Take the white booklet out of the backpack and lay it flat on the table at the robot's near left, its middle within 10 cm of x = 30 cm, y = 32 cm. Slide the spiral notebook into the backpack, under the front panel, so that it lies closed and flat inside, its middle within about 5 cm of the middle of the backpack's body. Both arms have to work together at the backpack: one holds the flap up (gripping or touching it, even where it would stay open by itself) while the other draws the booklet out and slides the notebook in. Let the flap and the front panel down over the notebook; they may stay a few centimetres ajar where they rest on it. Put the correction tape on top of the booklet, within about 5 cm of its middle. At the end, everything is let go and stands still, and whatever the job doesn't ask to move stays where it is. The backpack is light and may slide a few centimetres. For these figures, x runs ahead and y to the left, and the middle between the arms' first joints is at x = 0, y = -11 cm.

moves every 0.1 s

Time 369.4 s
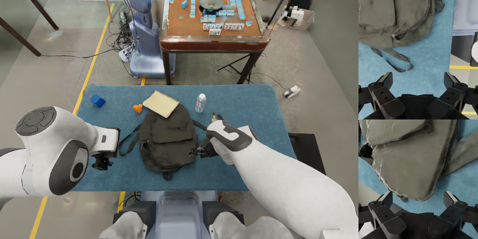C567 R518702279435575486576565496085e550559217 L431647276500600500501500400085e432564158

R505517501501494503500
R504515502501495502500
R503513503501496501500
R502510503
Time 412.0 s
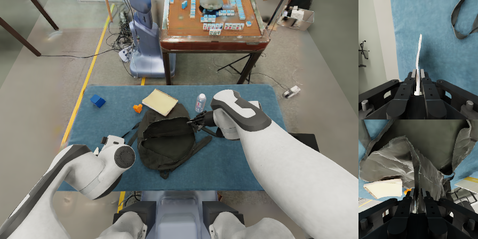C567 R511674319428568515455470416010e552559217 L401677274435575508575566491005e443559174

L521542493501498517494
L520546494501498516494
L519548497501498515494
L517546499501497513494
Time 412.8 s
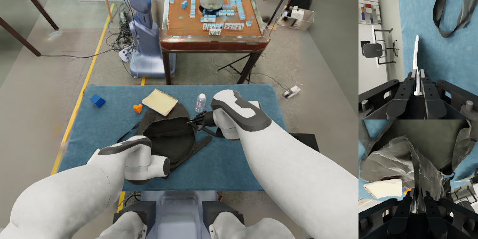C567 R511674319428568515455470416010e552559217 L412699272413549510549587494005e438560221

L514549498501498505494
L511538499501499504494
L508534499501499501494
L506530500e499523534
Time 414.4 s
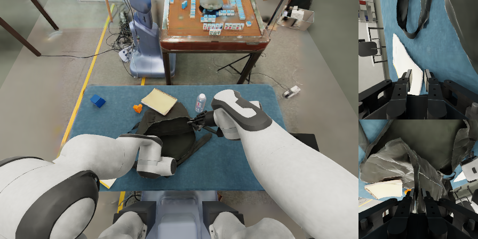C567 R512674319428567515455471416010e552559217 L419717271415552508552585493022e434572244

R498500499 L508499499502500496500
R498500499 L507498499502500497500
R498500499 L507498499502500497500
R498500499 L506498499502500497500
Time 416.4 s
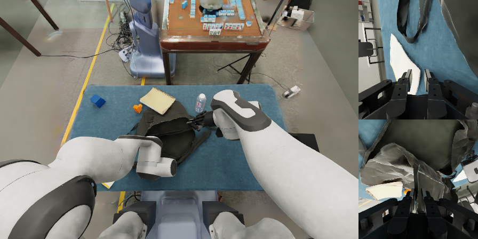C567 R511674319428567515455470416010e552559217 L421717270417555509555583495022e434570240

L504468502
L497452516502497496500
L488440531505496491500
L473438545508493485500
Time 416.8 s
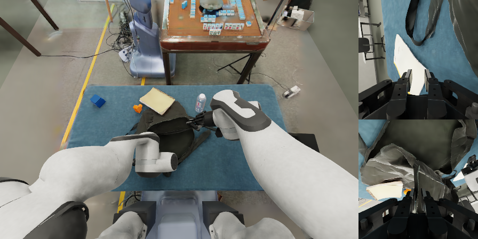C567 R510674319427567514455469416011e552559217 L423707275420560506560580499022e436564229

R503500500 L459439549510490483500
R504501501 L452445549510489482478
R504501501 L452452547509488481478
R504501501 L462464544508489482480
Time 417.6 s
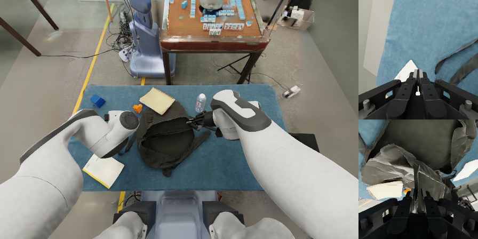C567 R510674319427567515455469416010e552559217 L407680303443582505580553529001e437556206

R502501500 L496498548504492485499
R502501500 L501506550503493485499
L505513551502493486499
L509518552501493486499
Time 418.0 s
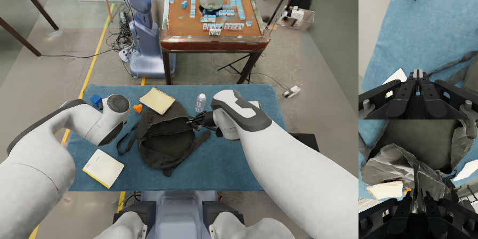C567 R511674319427567515455470416010e552559217 L410676316454588508583540538001e434557211

L505519539500495489499
L509522538500496490499
L513523538500496491499
L518524541501495490499
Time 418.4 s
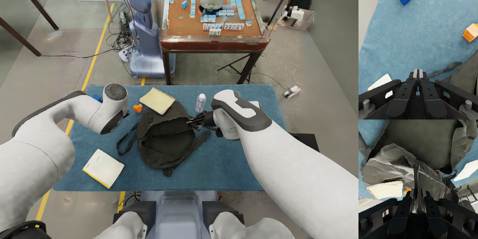C567 R511674319427567515455470416010e552559217 L414678327462592509585531542001e429560220

L515522534500495492499
L518523535500495492499
L520525536500495493499
L523526539500494492499
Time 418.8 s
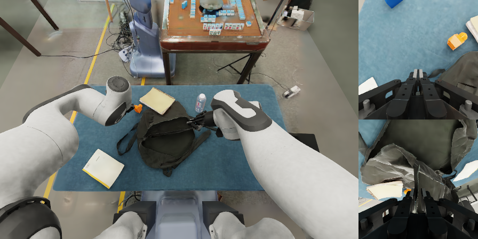C567 R511674319427567515455470416010e552559217 L419681335468594510585524546001e427562227

L518524532499495494499
L518526533499495494499
L518526534499495493499
L521527538500494493499
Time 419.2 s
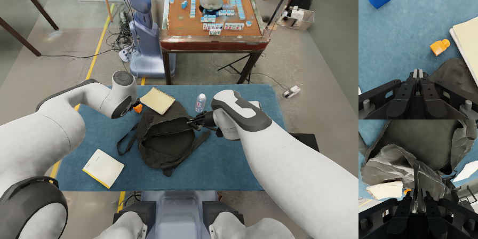C567 R511674319428567515455470416010e552559217 L427684344473596512585518550001e424567234

L515524531499495494499e497524535
L515530531499495495499e498527537
L512534530499496496499
L511536530499496496499
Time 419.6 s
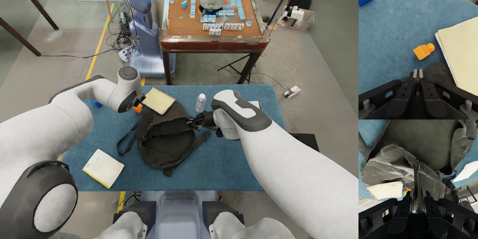C567 R511674319428567515455470416010e552559217 L434687353479597513584511553001e424571242

L509536529499496496499
L503531522499497497499
L499531518499497498499
L496529514
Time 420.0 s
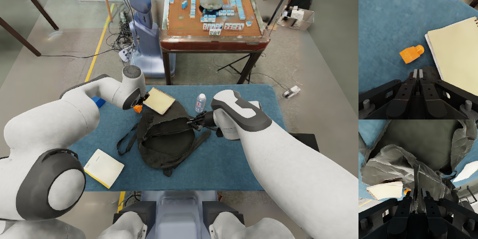C567 R511674319428567515455470416010e552559217 L438693359483598513583507555001e424577248

L495528512
L495527511
L495526511
L494526510
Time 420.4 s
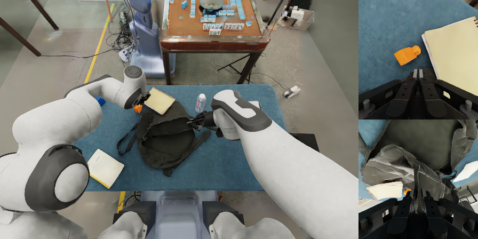C567 R511674319428567515455470416010e552559217 L440696361484598512583507556001e423579251

L493526510500499501499
L493526510
L492524509
L491521507
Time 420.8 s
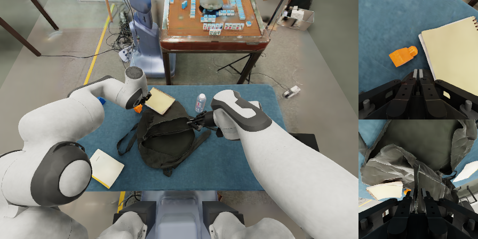C567 R511674319428567515455470416010e552559217 L441698362485598513583505556001e423581253

L490518506
L489517505
L489516504
L489517504
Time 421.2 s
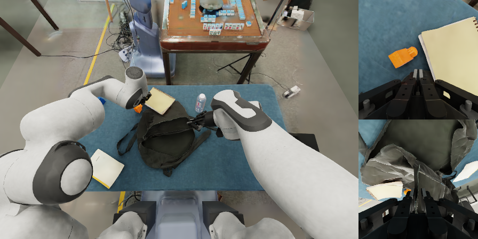C567 R511674319428567515455470416010e552559217 L440699363485598513583505556001e423582253

L491516504
L495512504
L498506503
hold
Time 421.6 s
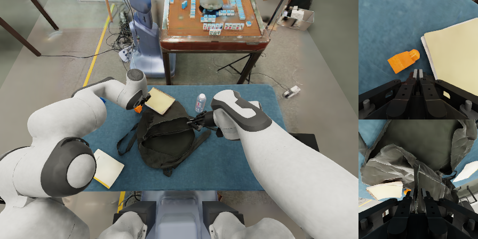C567 R511674319428567515455470416010e552559217 L438704363483598512582507556001e423584256

L500496500
L500495499
L499496498
L499497497
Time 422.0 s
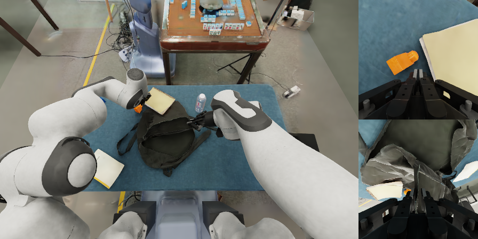C567 R511674319428567515455470416010e552559217 L438703365483598512582507556001e423585256

L499497496
L499497496
L499497496
L499498496
L499498496
L499499496
L499500496
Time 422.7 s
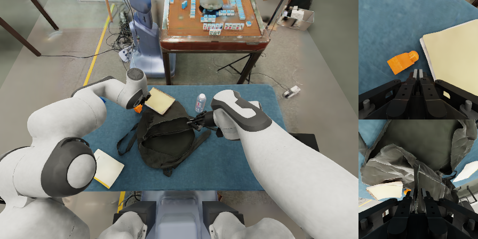C567 R511674319428567515455470416010e552559217 L438703364483598513582507556001e423584256

L499500497
L499500498
hold
hold
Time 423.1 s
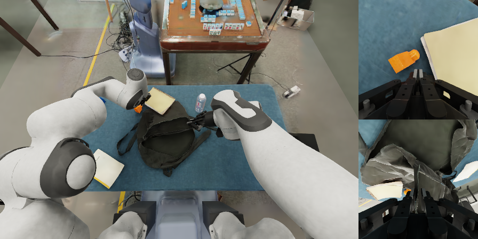C567 R511674319428567515455470416010e552559217 L438703363483598512582508556001e423584255

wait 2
L499514501
L500527501
L500538502
L502547505
L505545509
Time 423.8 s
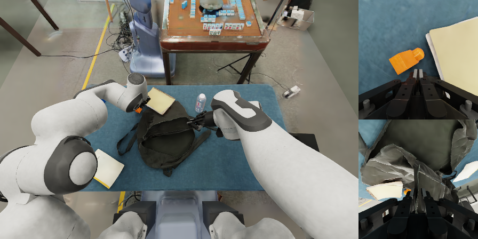C567 R511674319428567515455470416010e552559217 L436710361482598511582509557001e423586257

L507540511
L512527517
L515515524
L520508532502504499499
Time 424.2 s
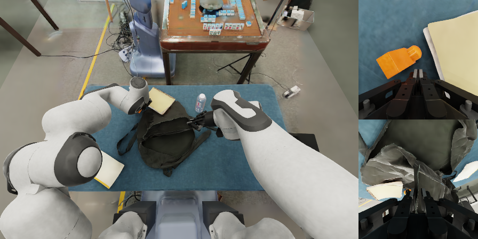C567 R511674319428567515455470416010e552559217 L438716363483598511582508556001e423591260

L524507535501507499499
L525509537500510500499
L526511538500512500499
L527511538500513499499
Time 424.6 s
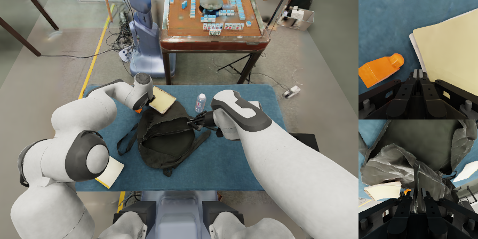C567 R511674319428567515455470416010e552559217 L443715370483598513586508550001e425594263

L527511538500513498499
L519503527500513491499
L511495517501512484499
L504491510501511477499
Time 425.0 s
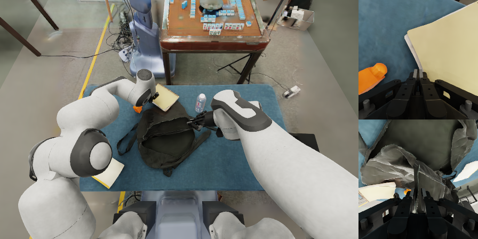C567 R511674319428567515455470416010e552559217 L449714376490598515592503540001e424598265

L499490507502511472499
L498493507503511470540e450510494
L501497507503511469540e451517495
L505500508503511470540
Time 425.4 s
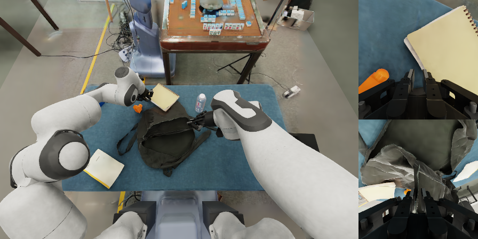C567 R511674319428567515455470416010e552559217 L446710376517597515593479530021e411599262

L508501509503510470535
L509500512504510469523
L508499513504509469510
L505497515504509468500
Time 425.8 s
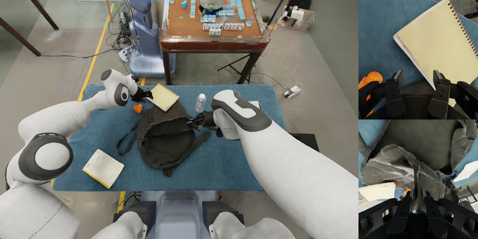C567 R511674319428567515455470416010e552559217 L447709375542590513588456520050e399605261

L503496517504509468500
L502495518504509468500
L501494520504508467500
L500494520504508468500
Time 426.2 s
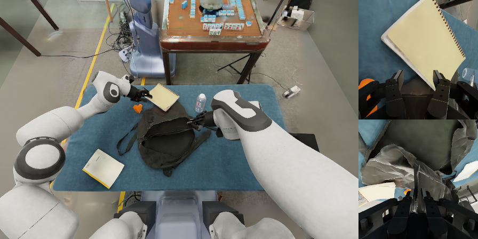C567 R511674319428567515455470416010e552559217 L447707376562578508577437512050e390615260

L499494520504507468500
L499497519504504475500
L498499517504500482500
L498500515504498488500
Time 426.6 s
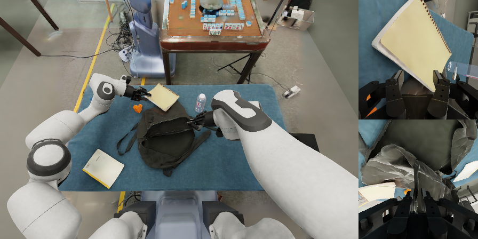C567 R511674319428567515455470416010e552559217 L447707378577563503563423506050e388628262

L499498512503498492500
L499496510503499493500
L497495509502499494500
L497498508502499495500
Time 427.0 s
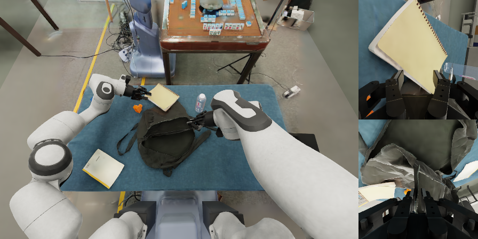C567 R511674319428567515455470416010e552559217 L448705379580559505559420505050e388630262

L498502506501499497500
L500504503
L502503501
L502501500
